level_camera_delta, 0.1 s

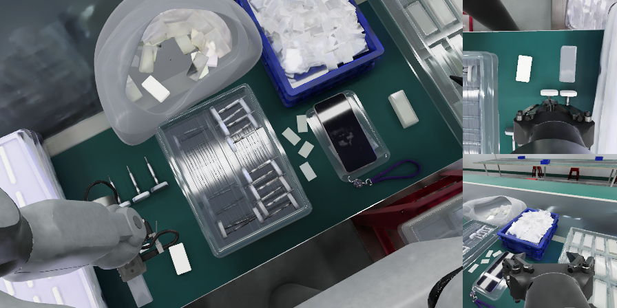R 428 928 371, -64 57 51, 62 0 78, 89. L -191 1114 51, 0 100 0, -88 0 -47, 5. Camera 1144, 0 98 20, 100 0 0

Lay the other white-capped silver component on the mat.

L500506500500500500495
